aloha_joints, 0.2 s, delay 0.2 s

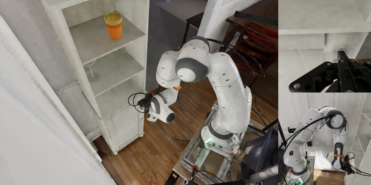R joints 14 37 0 -140 -148 124 -1, 517 36 309, 80 -24 -55, -29 -96 1, 0. Camera 99 598 1385, 37 -46 -81, -78 -63 0
[0.239, 0.637, 0.004, -2.446, -2.576, 2.169, -0.026, 0.00]

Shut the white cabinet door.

[0.232, 0.670, 0.002, -2.404, -2.588, 2.180, -0.025, 0.00]
